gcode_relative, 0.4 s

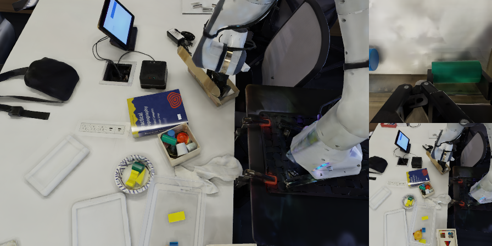R 312 -330 38, 11 10 -99, -60 80 1, 60. Camera 416 327 933, 2 -48 -88, -100 -7 2

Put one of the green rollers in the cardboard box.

G91 G1 X-0.3 Y-0.9 Z0.1 A0.0 B0.0 C0.0 S20.2
